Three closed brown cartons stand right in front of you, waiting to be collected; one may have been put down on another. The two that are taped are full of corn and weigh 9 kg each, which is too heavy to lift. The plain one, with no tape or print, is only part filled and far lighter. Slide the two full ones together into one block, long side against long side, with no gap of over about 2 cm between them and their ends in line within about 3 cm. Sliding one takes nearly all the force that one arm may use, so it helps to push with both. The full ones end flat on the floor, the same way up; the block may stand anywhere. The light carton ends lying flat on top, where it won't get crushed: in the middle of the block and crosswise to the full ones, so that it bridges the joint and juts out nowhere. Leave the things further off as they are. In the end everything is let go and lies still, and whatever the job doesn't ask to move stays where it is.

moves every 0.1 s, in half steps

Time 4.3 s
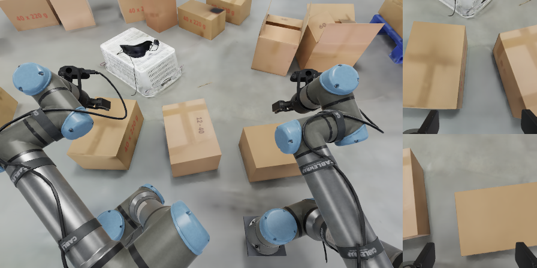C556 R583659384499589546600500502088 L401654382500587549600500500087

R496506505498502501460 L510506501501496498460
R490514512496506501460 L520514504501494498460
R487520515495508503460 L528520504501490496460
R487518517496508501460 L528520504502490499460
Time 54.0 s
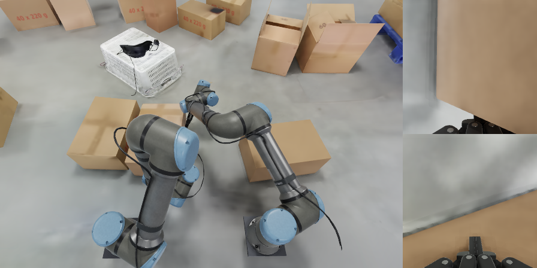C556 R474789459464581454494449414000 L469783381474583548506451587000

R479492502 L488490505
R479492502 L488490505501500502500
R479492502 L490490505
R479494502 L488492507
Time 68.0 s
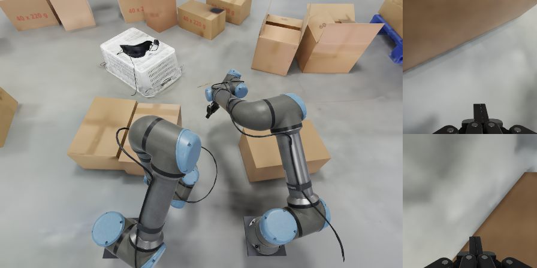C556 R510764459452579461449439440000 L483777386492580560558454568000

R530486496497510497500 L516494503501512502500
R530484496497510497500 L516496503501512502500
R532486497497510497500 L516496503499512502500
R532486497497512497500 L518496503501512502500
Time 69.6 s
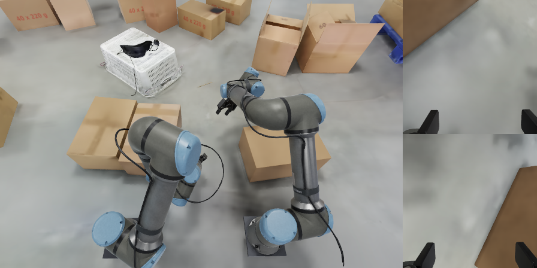C556 R530756457448578466433438459088 L492774388504579561576458549087

R532488497497510497500 L514496502501510504500
R530488496497510497500 L516496503501512504500
R532488497495510496500 L516498503499512504500
R533490495495510496500 L516496503499512502500
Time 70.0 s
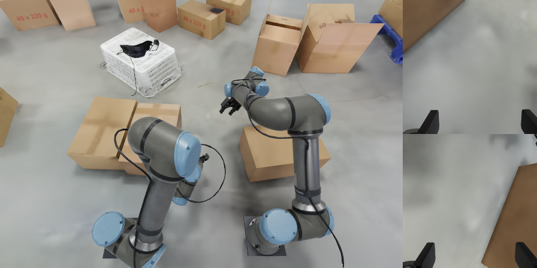C556 R536754457448579467429438465088 L495773389506579561581460543087

R533490495495510496500 L515496504501512502500
R524492497497508497500 L512496503501508502500
R524490497497508497500 L512496503501510502500
R526490497497508497500 L512496501499510502500
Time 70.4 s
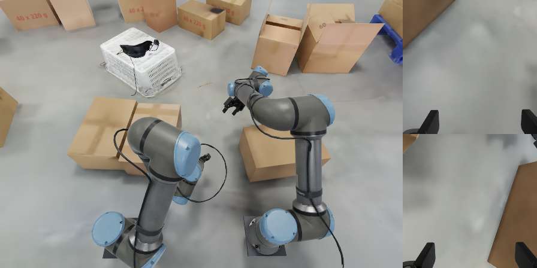C556 R540753456448579468427439470088 L497772389508579561583461539087

R533490495497510497500 L516494503501512502500
R532490497497512497500 L515494504501510502500
R533490495497512497500 L515496504501512504500
R532490497497510497500 L516498503499512504500
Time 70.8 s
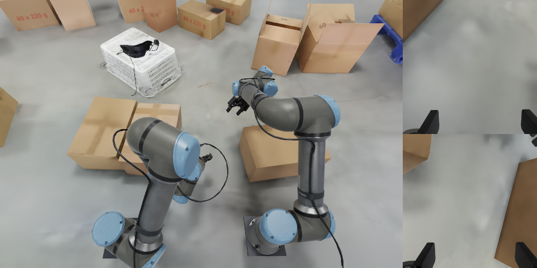C556 R545751456447579470424440476088 L499772390511579561587462533087

R532490497496510499500 L516496503499512504500
R526492497496508499500 L512496501499508502500
R526492497496508499500 L514496502501510502500
R526492495497508497500 L514496502501510502500
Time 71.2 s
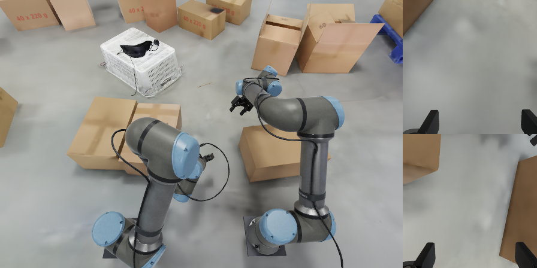C556 R550750455446579471422440481088 L501771390513579560589464528087

R533492495495510496500 L516496503501512502500
R533490495495512496500 L516496503499512502500
R532490497495510496500 L516496503501512502500
R532490497497510497500 L515494504501512502500
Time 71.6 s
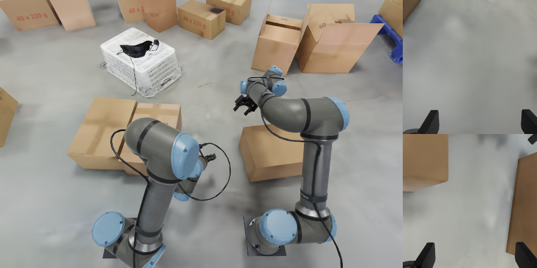C556 R556749455446579472420441488088 L504770391517579559592465521087

R532492497497510497500 L513496504501512504500
R524492497499508498500 L512498501499510502500
R524492497497508497500 L512496503499508502500
R526492497497508497500 L514496502499508502500
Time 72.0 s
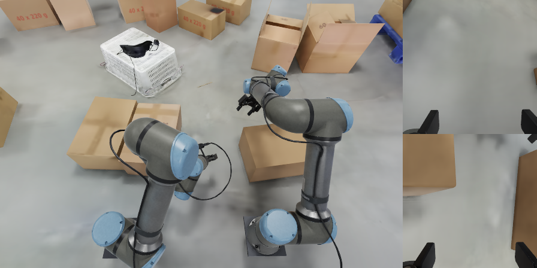C556 R561747454446580473418443493088 L506770391519579558593467515087

R534492497495512496500 L515496504501512504500
R534490497497510497500 L516496503501512502500
R533492495497510497500 L516496503501512502500
R533492495497510497500 L516496503501512502500
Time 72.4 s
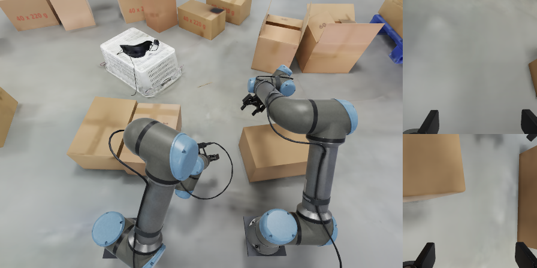C556 R567746453446580475417444500088 L509769392522579557595469508087

R533492495495512496500 L515494504501512504500
R526492497496508499500 L512496501499510502500
R524494497496508499500 L512496501499508502500
R526492497499508498500 L512496501499510502500
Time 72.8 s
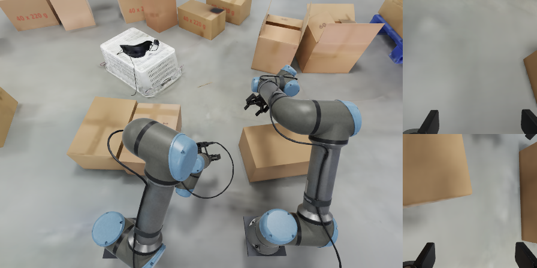C556 R571745453446580475416445505088 L511768392524580555595470502087

R532492497497512497500 L513496504501512504500
R533492495497510497500 L516494503501512502500
R533494495495510496500 L515496504501512502500
R532492497495510496500 L516496503501512502500
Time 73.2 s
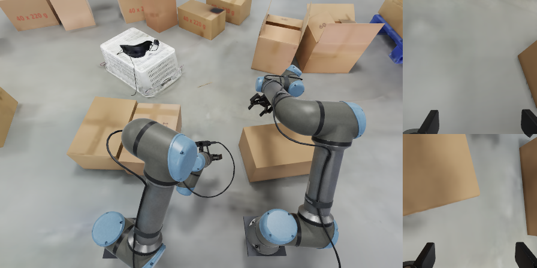C556 R578744452446581477416448513088 L514767393526580554596472494087

R534490497497512497500 L516496503501512504500
R525492499498508499500 L512496503499508502500
R524494497499508498500 L514496502499508502500
R526494497497508497500 L514496502499510502500
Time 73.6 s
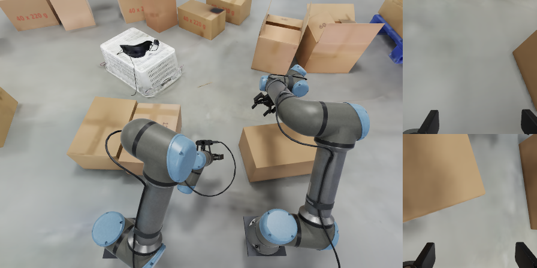C556 R582743451446581479416449517088 L515767393528581552596474490087

R533496495495510496500 L516494503501512504500
R533492495495510496500 L516494503501512502500
R533494495497510497500 L516494503501512502500
R533494495497512497500 L516496503501512502500
